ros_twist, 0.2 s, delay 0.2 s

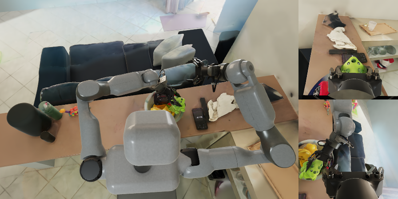R 462 -260 424, 53 49 -70, 79 1 61, 89. L 402 -262 176, -21 -73 -65, -98 13 17, 68. Camera -98 -22 1190, 46 -3 -89, -6 -100 0

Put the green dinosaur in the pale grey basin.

right_twist: {linear: {x: 0.000, y: 0.000, z: 0.000}, angular: {x: 0.00, y: 0.00, z: 0.00}}
right_gripper: {position: 0.089}
left_twist: {linear: {x: 0.001, y: 0.005, z: -0.009}, angular: {x: 0.02, y: 0.00, z: 0.01}}
left_gripper: {position: 0.027}
